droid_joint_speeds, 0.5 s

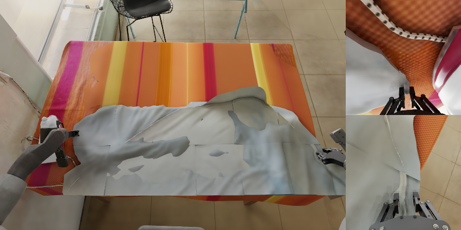R joints 66 72 -65 -33 31 10 66, 478 -666 28, 58 16 -80, 46 -87 16, 25. L joints -110 61 126 -77 57 -45 -27, 566 443 15, 46 12 -88, -9 99 9, 9. Camera 130 -58 1013, 47 3 -88, 2 -100 -3

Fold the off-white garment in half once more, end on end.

[-0.02, 0.01, 0.00, -0.01, 0.03, -0.01, -0.01, 1.00, 0.00, 0.00, 0.00, 0.00, 0.00, 0.00, 0.00, 1.00]
